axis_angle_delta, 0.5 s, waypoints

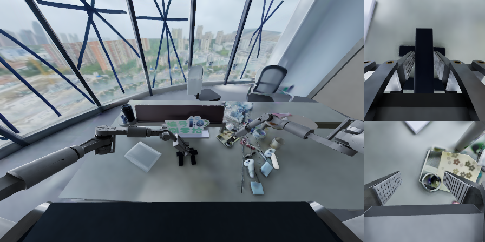R 600 -420 99, 20 32 -93, 75 -66 -7, 78. L 481 -61 78, 2 -52 -85, -99 -10 4, 37. Base. Camera 58 -2 811, 73 0 -68, 0 -100 0

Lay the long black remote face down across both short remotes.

right position: 0.4 -1.1 -1.0; rotation: -0.45 -0.55 0.71 5.0; gripper: 8.1
left position: 0.0 0.2 -0.7; rotation: 0.10 -0.75 -0.65 3.5; gripper: 0.0
base: 0.0 0.0 0.0
